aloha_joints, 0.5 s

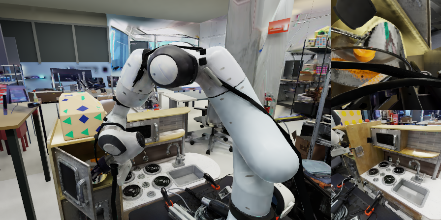R joints 60 33 -17 -117 153 157 -161, 491 457 254, 48 61 -63, -83 54 -12, 9. Camera -315 433 769, 88 -40 -26, -41 -91 0
[1.046, 0.569, -0.293, -2.044, 2.677, 2.740, -2.808, 0.11]

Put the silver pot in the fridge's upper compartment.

[1.188, 0.652, -0.426, -1.979, 2.746, 2.771, -2.738, 0.00]
